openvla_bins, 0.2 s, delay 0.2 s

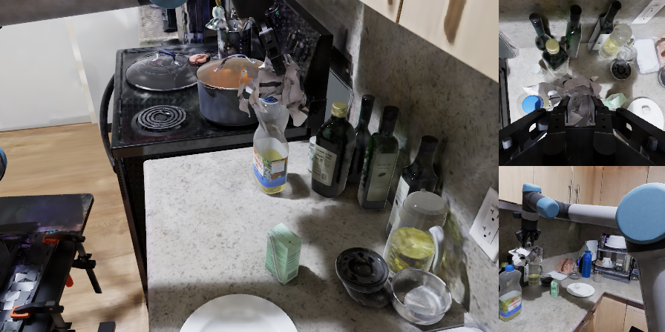R 56 -204 838, 39 81 45, 6 47 -88, 28. Camera 719, 0 -80 -60

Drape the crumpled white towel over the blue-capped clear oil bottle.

128 119 142 127 130 126 0
